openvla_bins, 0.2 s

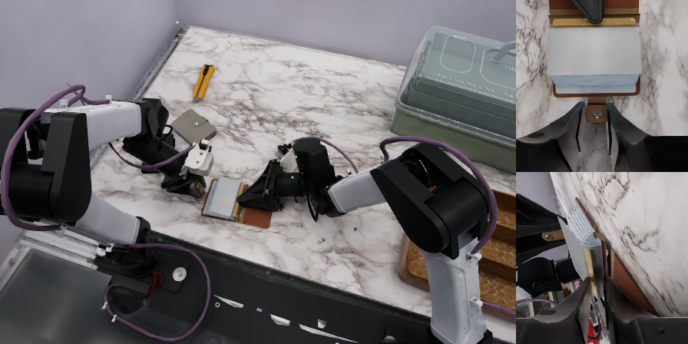R -32 60 779, -89 4 45, 39 58 72, 12. L -133 37 768, 73 50 47, -23 83 -51, 20. Camera 714, -1 -52 -85

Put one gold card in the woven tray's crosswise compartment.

128 128 128 128 128 128 34 128 128 128 128 128 128 36
